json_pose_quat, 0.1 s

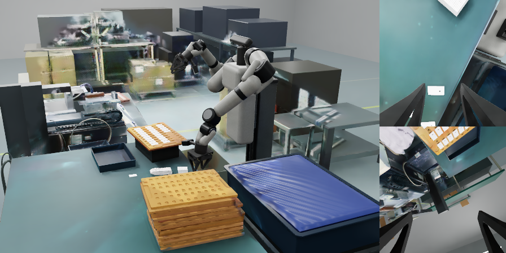R 278 -253 404, 76 3 -65, 31 86 40, 89. L 341 297 72, 5 -14 -99, -94 -35 0, 46. Camera 923 1758 846, -33 -88 -34, -94 35 0
{"right": {"position": [0.278, -0.253, 0.404], "rotation": [0.401, 0.230, 0.878, 0.121], "gripper": 0.089}, "left": {"position": [0.341, 0.297, 0.072], "rotation": [0.044, 0.819, -0.568, 0.063], "gripper": 0.046}}

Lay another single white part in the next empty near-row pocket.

{"left": {"position": [0.341, 0.334, 0.050], "rotation": [0.041, 0.819, -0.569, 0.061]}}
